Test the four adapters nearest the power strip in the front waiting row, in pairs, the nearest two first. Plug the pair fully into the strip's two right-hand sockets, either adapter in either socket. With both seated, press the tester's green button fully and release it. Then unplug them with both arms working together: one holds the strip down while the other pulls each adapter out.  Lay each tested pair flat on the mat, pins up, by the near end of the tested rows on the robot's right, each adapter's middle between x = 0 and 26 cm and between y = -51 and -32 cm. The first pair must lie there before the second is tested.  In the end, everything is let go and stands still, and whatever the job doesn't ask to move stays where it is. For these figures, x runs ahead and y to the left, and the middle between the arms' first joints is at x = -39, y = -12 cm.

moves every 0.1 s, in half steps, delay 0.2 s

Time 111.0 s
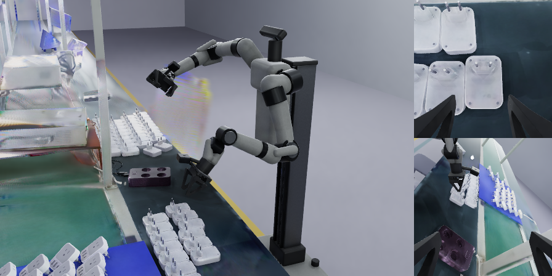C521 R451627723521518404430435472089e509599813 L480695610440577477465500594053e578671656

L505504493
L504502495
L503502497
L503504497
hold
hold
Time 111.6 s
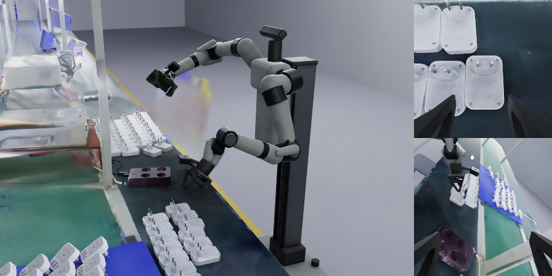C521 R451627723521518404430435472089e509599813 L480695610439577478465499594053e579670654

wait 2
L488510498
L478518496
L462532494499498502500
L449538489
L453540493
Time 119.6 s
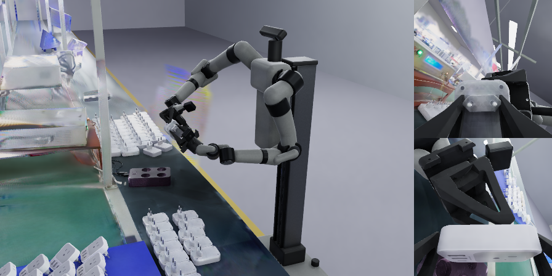C521 R466663692518524405445422470089e501620803 L463659688424453545565440546034e587683689

R490502503502502501460
R494504504503500499460
R494504504502500501460
R494504504502500501460
R496504505
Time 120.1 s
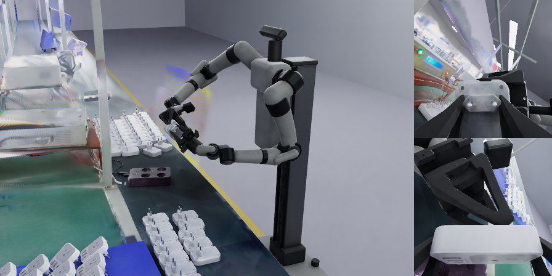C521 R466664691518524405446422470082e500621802 L463659688424453545565440546034e587683689

R496504505
R496504505
R497504503
L502498501502500501520
L502498501502500501520
L502498501502500501519
R501494498
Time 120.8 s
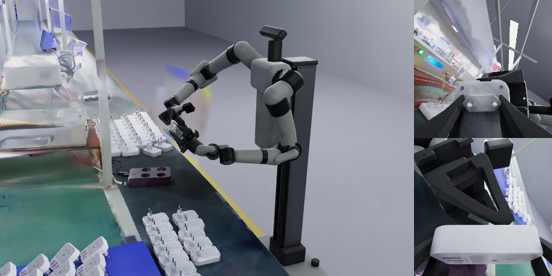C521 R465664691518525405446422469082e500622801 L463660688424453545565440546042e587683689

R501492498
R501494498
hold
L501500498
L501500496
R497498503 L516500476
R496498505 L526500459
R488502508505500504490 L533508442494498493500
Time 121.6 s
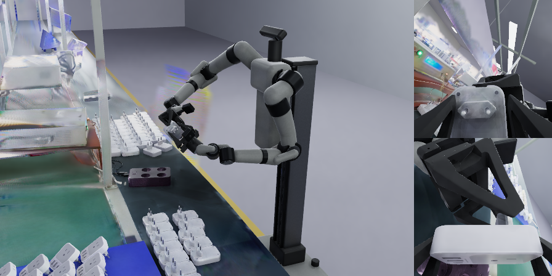C521 R465665692518526405445422469082e500622802 L464658688424452544565440546053e588683689

R486504510508500507490 L534518444490498486500
R476508506520498516490 L526522437485494477500
R470512499527498523490 L520530437481490471500
R477504498518498515490 L511524461486494480500e519492467
R483506494518498515490 L509520465486494480500e518492464
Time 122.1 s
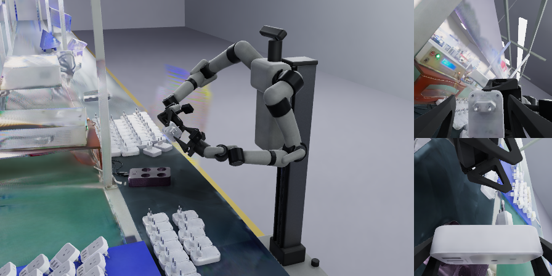C521 R462667693516535408451422462082e500620801 L470659672418462544557438554053e592682684

R482516491526496521490 L510526452482490474500
R475512488531496527490 L515528433477486470500
R475508486531494527490 L514528435478488468500
R489508489520496516490 L509518460486494480500
R489508489518496515490 L509516460486494482500
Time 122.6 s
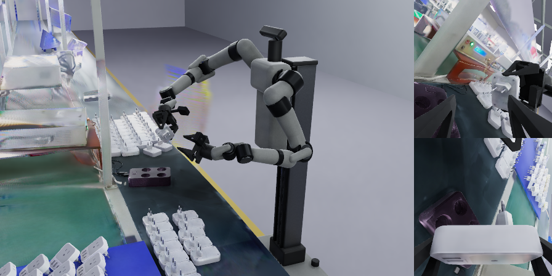C521 R455669693509557418466424444082e498615799 L474666659409487539538436567053e596680676

R481516493526496521490 L512524451481492476500
R479514488529496524490 L514526428475486469500e506482451
R478508485527496525490 L513524432478488468500e502480449
R489506489518496515490 L509516459486494480500
R489508489520496514490 L510518457486492482500
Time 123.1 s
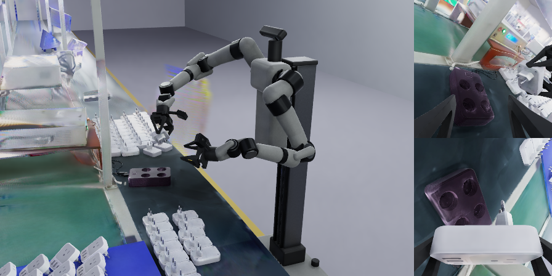C521 R450672691499574432481433428082e496611795 L476671646406512531519442579053e597678669

R479514492526496521490 L514528446482488474500
R474514490531496527490 L518534425478486468500
R475510488531496527490 L517526423476486467500
R485506490520498516490 L511518449484490479500
R485506490520498516490 L512516453486492482500
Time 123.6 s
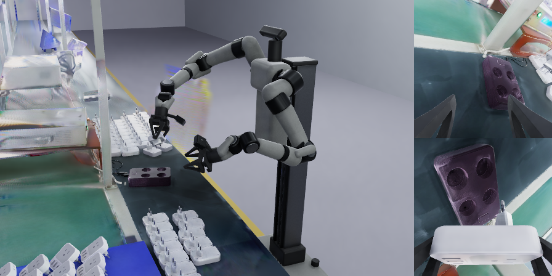C521 R445676690487585450494449414082e494609789 L479676633408534520501452588053e596674661

R476514495528496521490 L517524440482488474500e495476462
R474514490531496525490 L519528422476484467500
R476510484529496526490 L518522424476486467500
R485506488518498515490 L512516451484492479500
R484506492520498516490 L513516454486492480500
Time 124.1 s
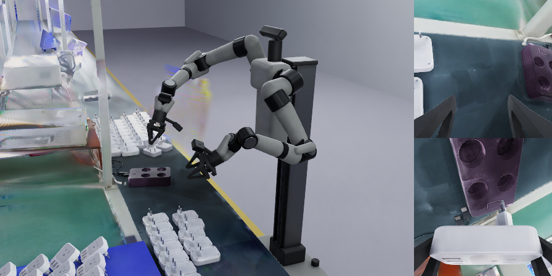C521 R440679688472591469503469405082e492607781 L482681619416555504483468593053e594669653

R474510496527496523490 L516524442482490474500
R476514491529496524490 L520526426477486470500
R484514485524496520490 L517518434478488472500
R487510489516498515490 L515514450484490479500
R491518495509498510490 L512520462489492485500
